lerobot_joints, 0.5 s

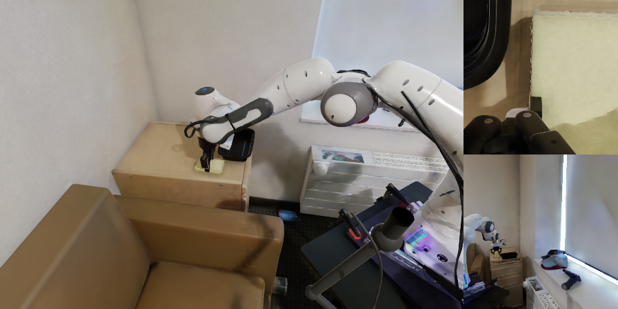R joints 25 71 11 -57 -12 127 -16, 666 394 17, 1 0 -100, -76 65 -1, 57. Camera -91 704 776, 66 -37 -65, -48 -88 0
{"j1.pos": 24.6, "j2.pos": 70.7, "j3.pos": 10.5, "j4.pos": -56.6, "j5.pos": -11.9, "j6.pos": 127.1, "j7.pos": -16.5, "grip.pos": 64}

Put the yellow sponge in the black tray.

{"j1.pos": 23.0, "j2.pos": 58.7, "j3.pos": 10.1, "j4.pos": -67.3, "j5.pos": -10.3, "j6.pos": 125.1, "j7.pos": -3.5, "grip.pos": 20}
